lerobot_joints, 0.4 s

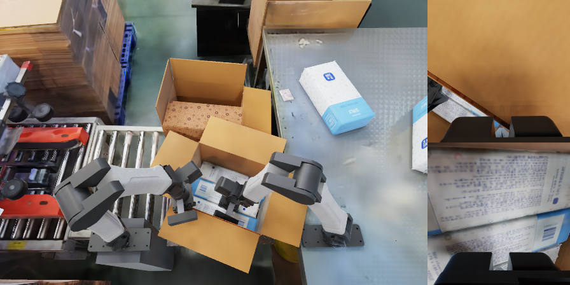R joints 65 130 52 8 4 -92, 213 -28 188, 22 28 -94, 37 87 34, 0. L joints -53 93 38 -28 10 116, 170 139 285, -7 -19 -98, -18 97 -18, 0. Camera -122 46 1212, 48 -1 -88, -2 -100 0
{"right_j1.pos": 65.2, "right_j2.pos": 129.9, "right_j3.pos": 51.7, "right_j4.pos": 8.2, "right_j5.pos": 4.5, "right_j6.pos": -91.8, "right_grip.pos": 0, "left_j1.pos": -53.3, "left_j2.pos": 93.5, "left_j3.pos": 37.7, "left_j4.pos": -27.6, "left_j5.pos": 9.8, "left_j6.pos": 116.0, "left_grip.pos": 0}

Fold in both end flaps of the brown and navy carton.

{"right_j1.pos": 65.2, "right_j2.pos": 129.9, "right_j3.pos": 51.7, "right_j4.pos": 8.2, "right_j5.pos": 4.5, "right_j6.pos": -91.8, "right_grip.pos": 0, "left_j1.pos": -52.1, "left_j2.pos": 84.1, "left_j3.pos": 42.8, "left_j4.pos": -41.8, "left_j5.pos": 8.7, "left_j6.pos": 116.3, "left_grip.pos": 0}
